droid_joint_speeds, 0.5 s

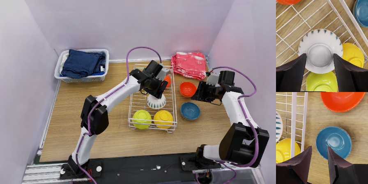R joints -19 76 57 -39 -28 -4, 310 -324 152, 59 30 -75, 1 -93 -37, 31. L joints -47 127 120 -47 8 -7, 348 -111 153, 30 -52 -80, -71 -68 17, 55. Camera -134 25 896, 56 -3 -83, -6 -100 0

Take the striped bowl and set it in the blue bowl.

[0.08, -0.02, 0.01, 0.06, -0.21, 0.30, 0.42, 0.11, -0.29, -0.48, 0.33, 0.19, -0.32, 0.84]
